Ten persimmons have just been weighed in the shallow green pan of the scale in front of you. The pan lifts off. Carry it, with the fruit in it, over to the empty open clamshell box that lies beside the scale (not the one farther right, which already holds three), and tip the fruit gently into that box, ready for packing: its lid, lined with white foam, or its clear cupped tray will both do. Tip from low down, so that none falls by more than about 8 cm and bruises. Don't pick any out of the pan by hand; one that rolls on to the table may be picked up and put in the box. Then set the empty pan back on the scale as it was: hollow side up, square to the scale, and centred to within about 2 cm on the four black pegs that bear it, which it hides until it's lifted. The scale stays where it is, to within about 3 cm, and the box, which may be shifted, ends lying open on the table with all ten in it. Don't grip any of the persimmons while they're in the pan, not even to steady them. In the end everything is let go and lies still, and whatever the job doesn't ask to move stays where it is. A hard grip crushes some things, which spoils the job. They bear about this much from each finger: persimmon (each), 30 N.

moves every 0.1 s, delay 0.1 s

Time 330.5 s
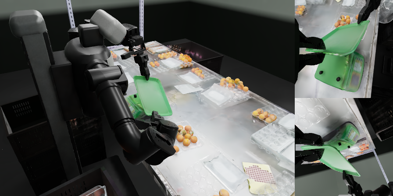C533 R505688503489530595521407532005e491627372 L495665561531593478439537571006e397597606

R492502525493499485495 L476523528492498486495
R493502526493499485495 L478525529493498486495
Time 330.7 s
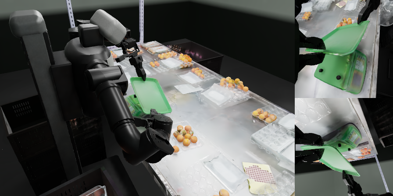C533 R503689508492536593510407537005e491629373 L490670567541587474444547568006e385597604

R494502527494499485495 L481526530492498486495
R495503529494499485496 L483528530492498486495
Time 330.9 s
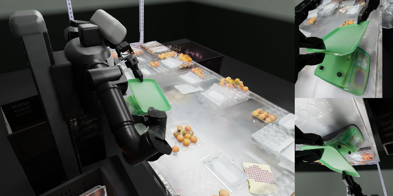C533 R502690513495541591499409541005e490633375 L487675573551581470450556565006e377596601

R497504531494500485496 L486531531492497486495
R498504532494500485496 L488532532492497486495
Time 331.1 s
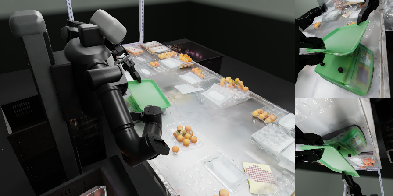C533 R501692521501547588486413547005e489640380 L484683581562571465458567561006e372597599

R498505530495500487496 L490531530493498488495
R499506529496500488496 L493530528494498489495
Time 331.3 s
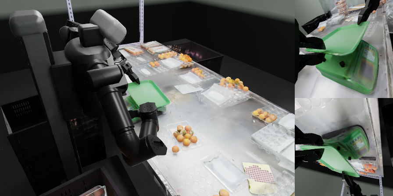C533 R500693525504550587479416550005e489644384 L482687586567565463462572558006e372597599

R502508524496500490496 L497528523495498491495
R502509521497500492496 L498527519496498493495
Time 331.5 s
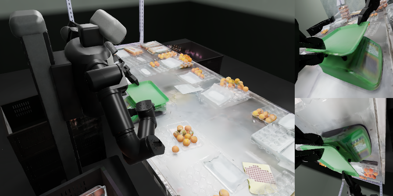C533 R500695530507552585473419552005e488648389 L481693591572558462467577555006e374599600

R502511513499500496496e495513515 L499523511498499496495
R501514507 L499521505
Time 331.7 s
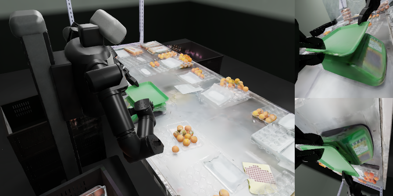C533 R500698533508553584469421553005e488651393 L481698594574555461469579554006e377601601

R503510503 L501513501
R503505501 L502508500
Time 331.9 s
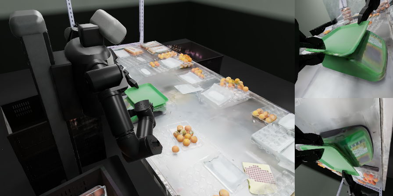C533 R500700534508553584469421553005e487652394 L481701594574555461469579554006e378602602

R503501501 L502503499
R503501501 L502501499
